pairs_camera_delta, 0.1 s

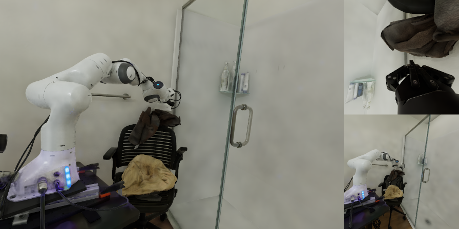R -27 -60 1510, 20 42 89, -95 -12 28, 0. Camera 518, 7 -99 -12

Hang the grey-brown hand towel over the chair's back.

position x=+9 y=+3 z=-2 rotation rx=+0.0 ry=+1.3 rz=-1.4 grip=+1
